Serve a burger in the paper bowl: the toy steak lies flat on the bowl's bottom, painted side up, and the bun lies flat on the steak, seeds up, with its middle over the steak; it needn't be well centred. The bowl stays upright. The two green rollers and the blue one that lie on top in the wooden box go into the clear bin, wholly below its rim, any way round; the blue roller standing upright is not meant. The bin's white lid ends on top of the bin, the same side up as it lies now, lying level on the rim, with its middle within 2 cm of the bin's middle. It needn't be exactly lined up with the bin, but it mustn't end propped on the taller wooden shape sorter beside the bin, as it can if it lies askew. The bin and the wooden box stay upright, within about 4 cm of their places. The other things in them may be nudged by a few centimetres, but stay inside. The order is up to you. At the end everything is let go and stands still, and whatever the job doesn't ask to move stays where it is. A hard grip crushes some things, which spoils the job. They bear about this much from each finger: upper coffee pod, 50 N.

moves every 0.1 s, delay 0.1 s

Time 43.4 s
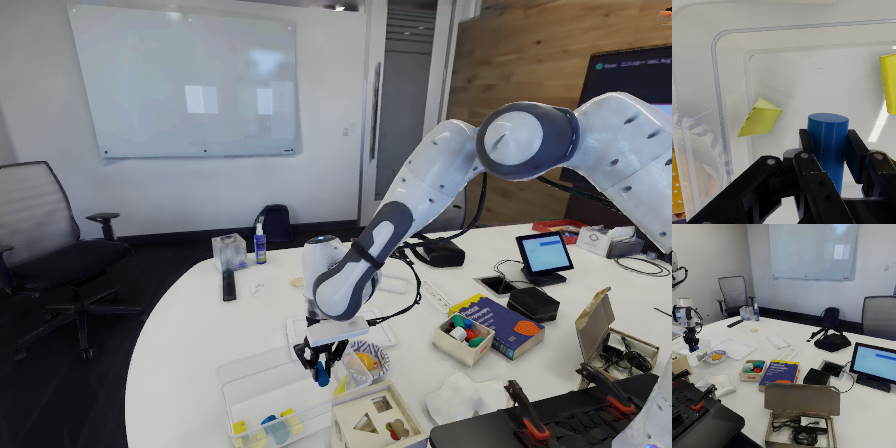C521 R498665404503599486407498463029e574517378

R488539511503501500490
R488523509503501500490
R489511506504500500490
R490506505504500500490
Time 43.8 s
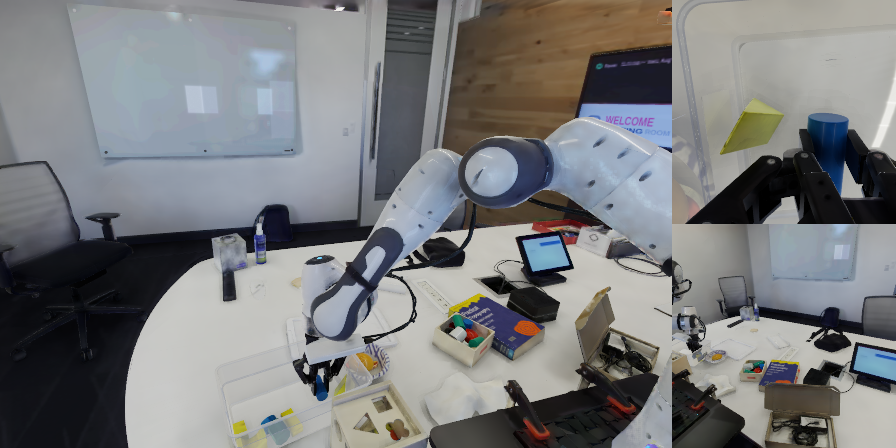C521 R497676406503599486407498464029e571528380

R492505503503500499490
R494505503503500499490
R496506502
R498505501
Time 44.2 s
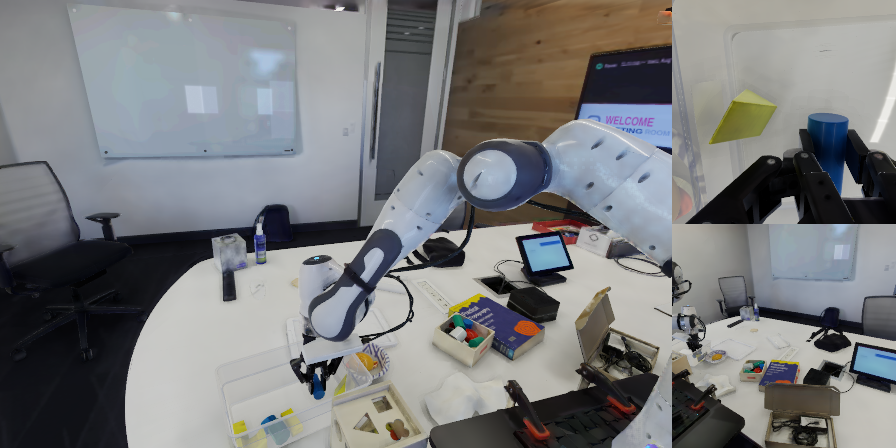C521 R495676406503599488407498463029e570529380

R499504501
hold
hold
hold
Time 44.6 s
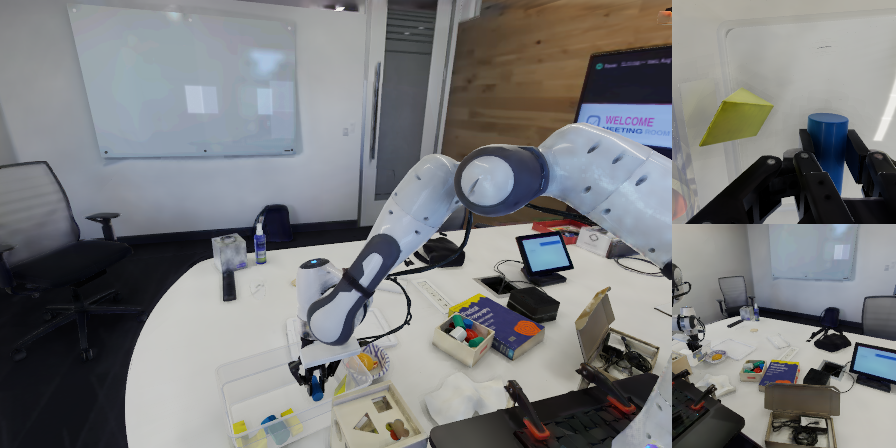C521 R494678407503599489407499464029e569530379

R501498499
R502498499
R502498498
R502498499
R501498499
R501498499
R501498499
R501498499500500500514
R501498499500500500513
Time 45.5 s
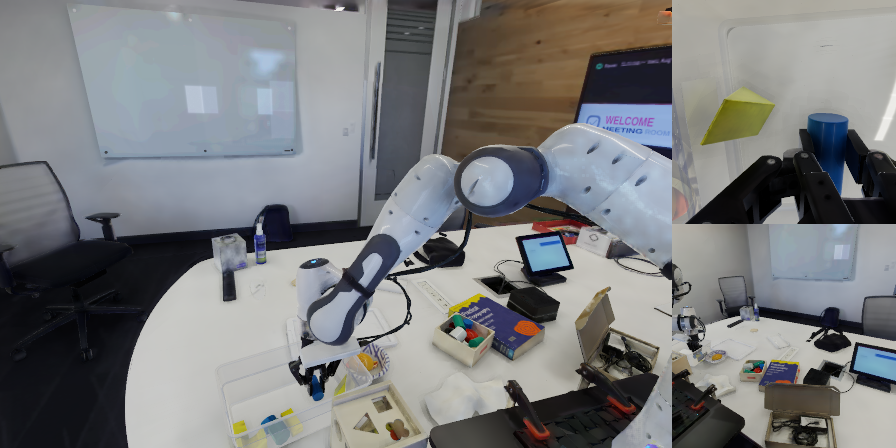C521 R494678407504599489407499464029e569530379

R501484501500500500513
R502470503500500500506
R511447507500503501508
R522428509500506501508
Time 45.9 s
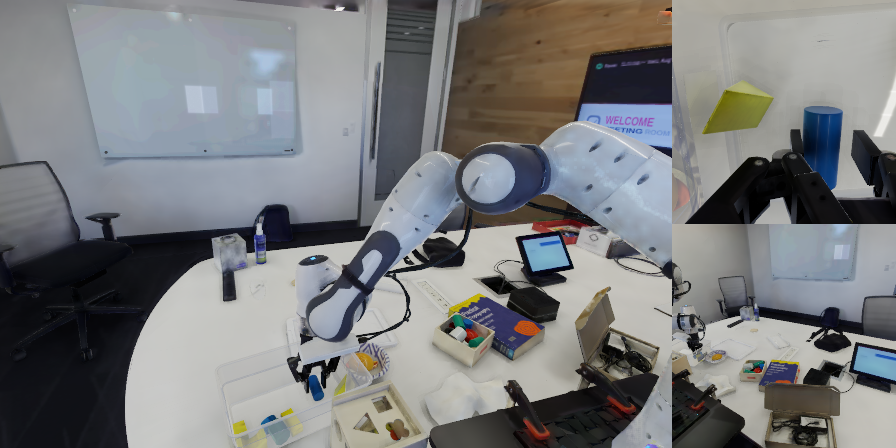C521 R494674408503599490407499464043e570528379

R536416510500509502505
R546410509500511502500
R559414510500513502500
R568421511500514502500
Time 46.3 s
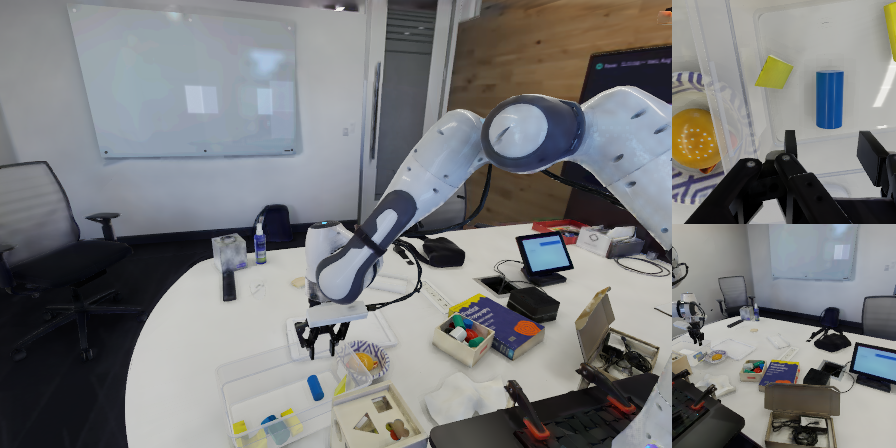C521 R499653415500600492404498471049e578511378

R578437514500514503500
R584451518501514503500
R588469522501513504500
R589482525502512505500
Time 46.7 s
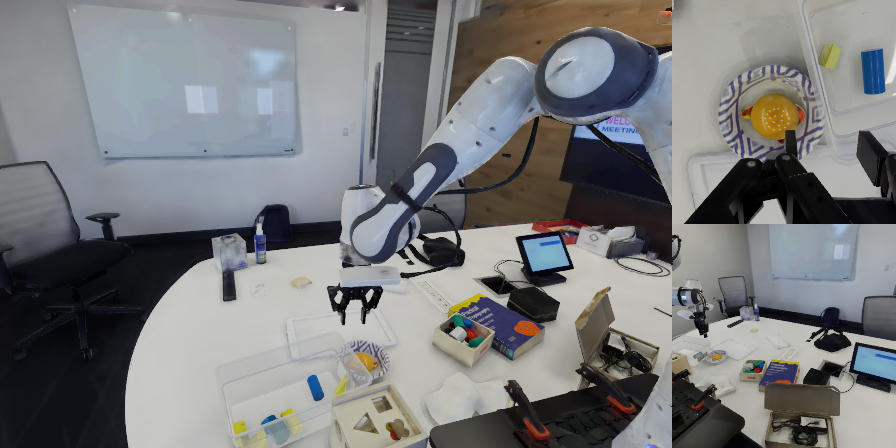C521 R520634423499600493401498486049e593493375

R588492528502511505500
R587496531503510505500
R585497532504509506500
R583497534504509506500
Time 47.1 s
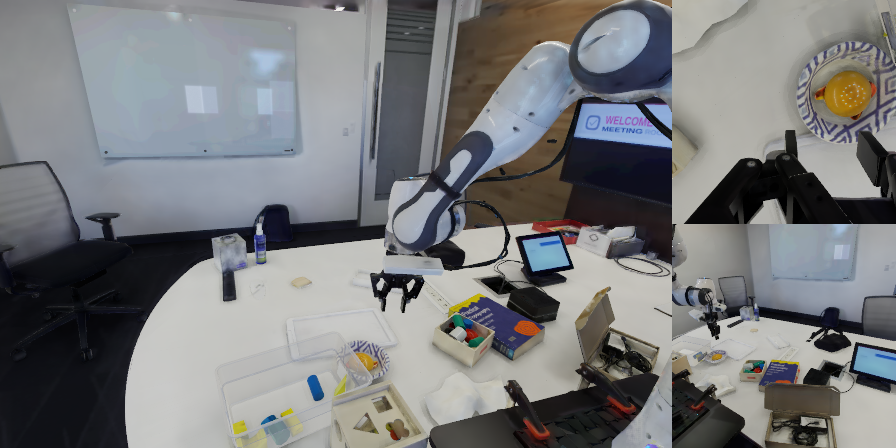C521 R547632433496600495400496499049e605485375

R582498534504510505500
R582500536504510505500
R580504536505510505500
R580507537505509505500
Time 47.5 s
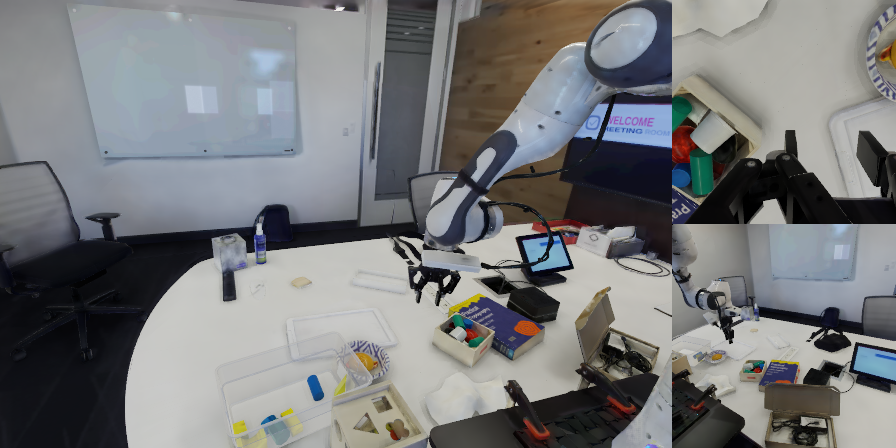C521 R573633444493600497401493511049e615483377

R578513537505509504500
R576517538505509504500
R562531535504508504500
R548542532504506504500
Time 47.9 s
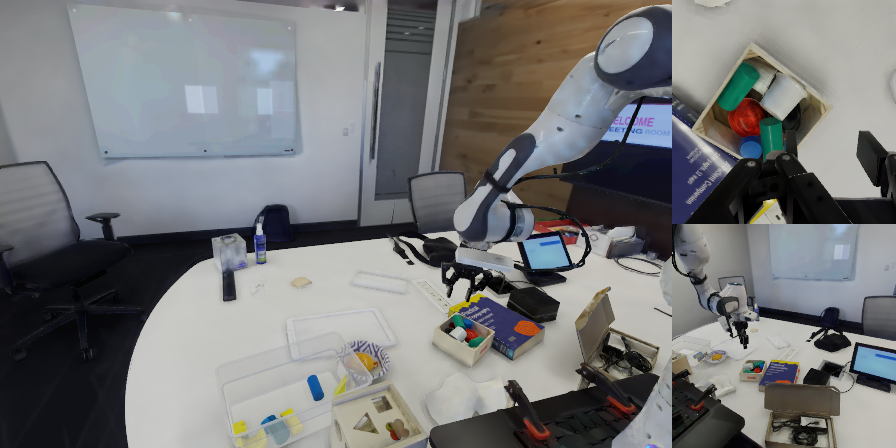C521 R598636453490600501403490522049e624484381

R526552526503503503500
R508557523503501502500
R497544518503500502500
R494529516503499502500
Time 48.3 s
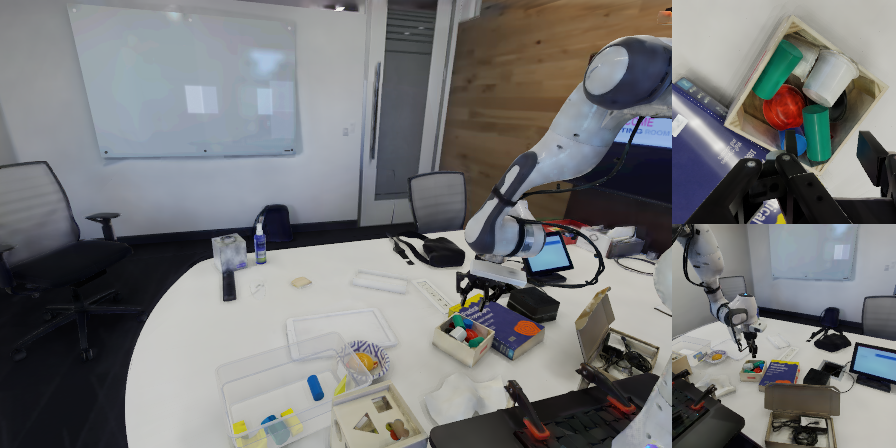C521 R608648457489599502404489527049e629491389

R496515514503499501500
R497505514503499501500
R498501512503499501500
R498502510503499501500
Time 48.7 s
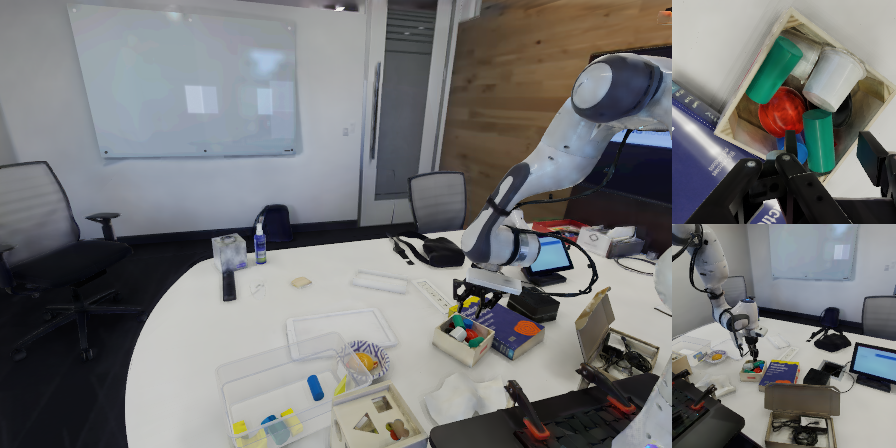C521 R607653458488599502405488527049e629496393

R499503508
R499504505
R499504502
R500502501
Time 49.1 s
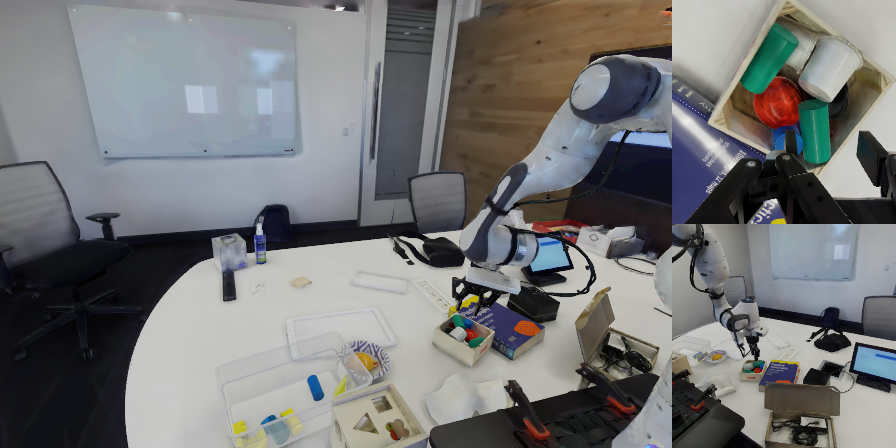C521 R607653460488599505404487526049e629496393

hold
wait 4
R499507499499500499500
R498516500499501498500
R497523500
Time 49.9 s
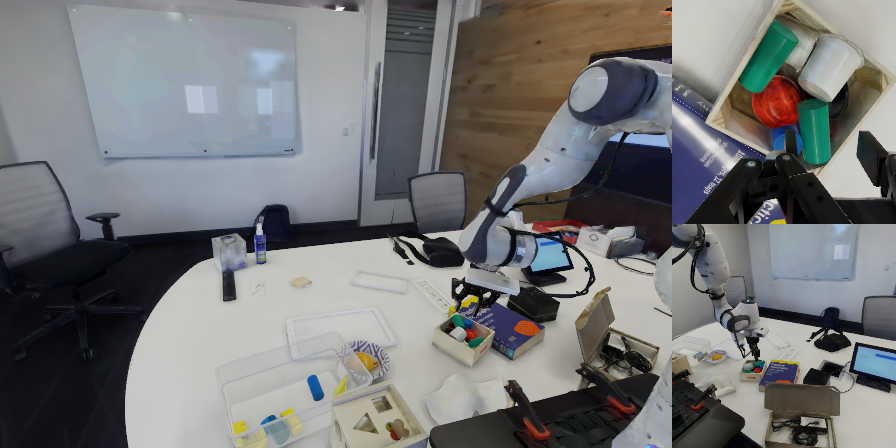C521 R607654461488599505404487526049e628498394

R497528501
R498530503
R499530504
R499529504
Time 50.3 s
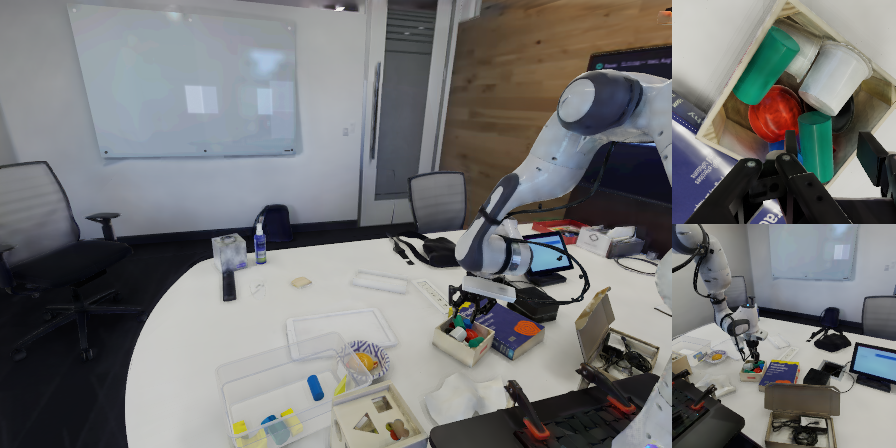C521 R606661460489599504404488525049e627502397

R499527504
R500519504
R500512504
R501506503
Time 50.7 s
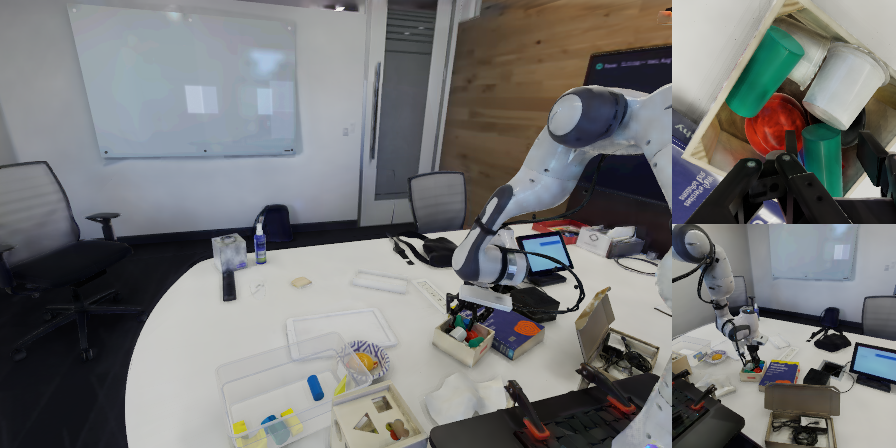C521 R605667460488599504404488526049e626507401

R502502503
R502501502
R502501501
R501502500
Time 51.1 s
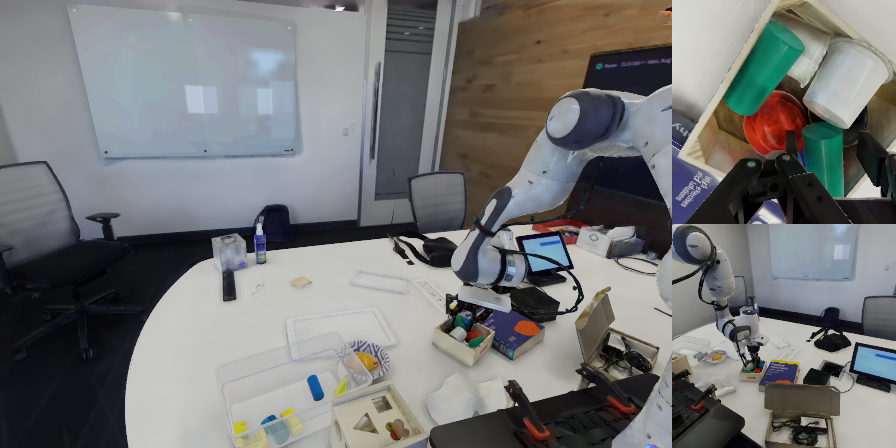C521 R605668461489599504404488526049e626508401

hold
hold
hold
hold
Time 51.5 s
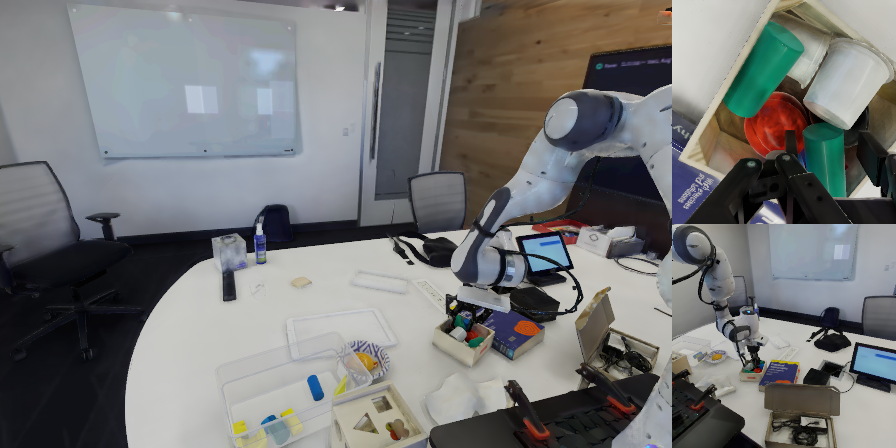C521 R605668461489599504404489527049e625509401

hold
hold
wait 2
R500499500500499500460
R501499500500499500460
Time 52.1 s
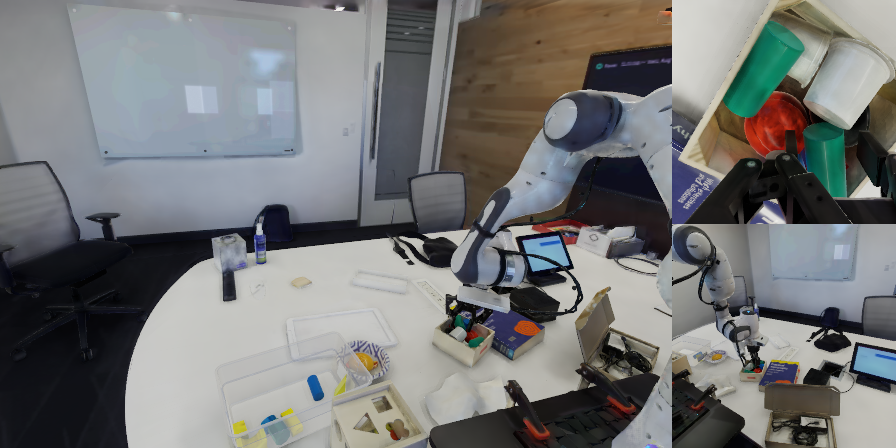C521 R605669461490599504404489527047e625509401

R501500500500500500460
R501500500500500500465
R500500500500500500470
R500500500500500500470
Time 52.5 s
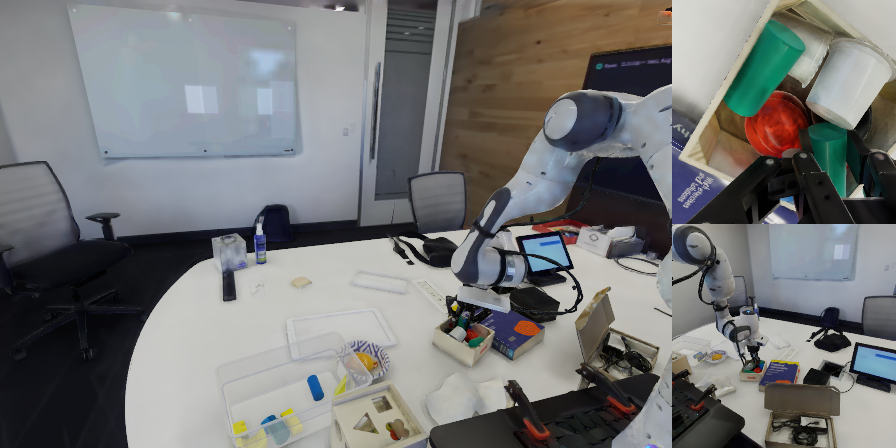C521 R605669461490599504404489527030e625509401

R500500500500500500470
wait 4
R500492500
R500485499
R500477499
R500470498
R500454495
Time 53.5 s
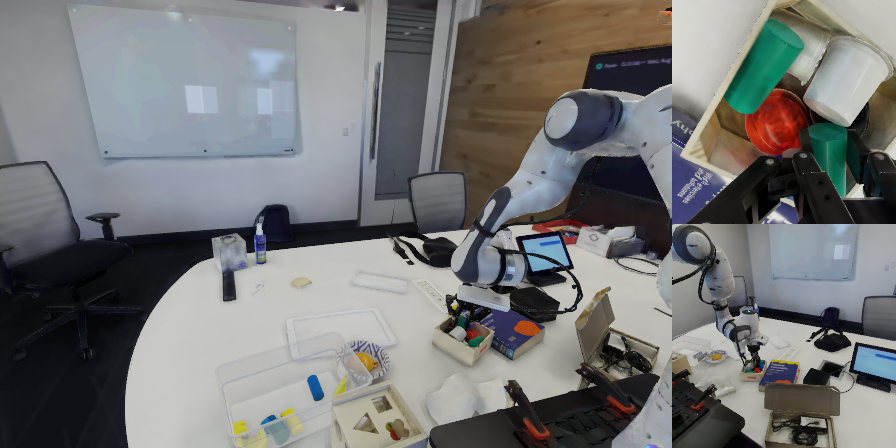C521 R605667462490599505404489527030e625507401

R500440490
R490435481497499499490
R480436473497497499490
R458451460497495498490
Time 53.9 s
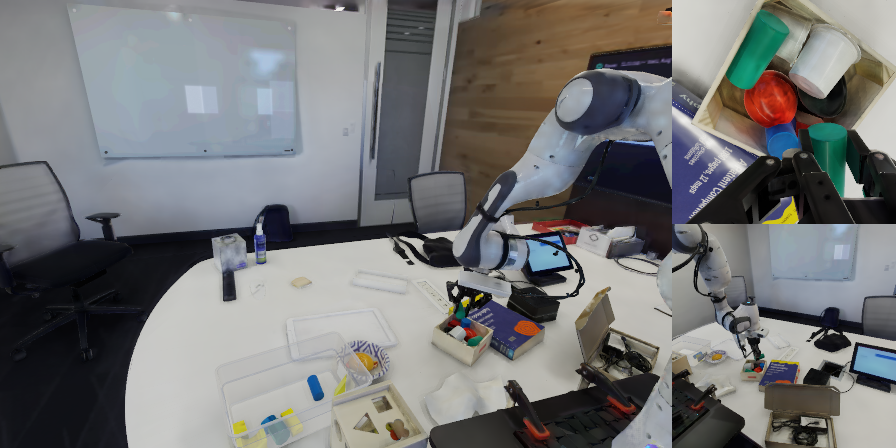C521 R604655464489599506404488527029e624500395

R440467451497493497490
R427481444496493497490
R421489443497492496490
R422492445497492496490
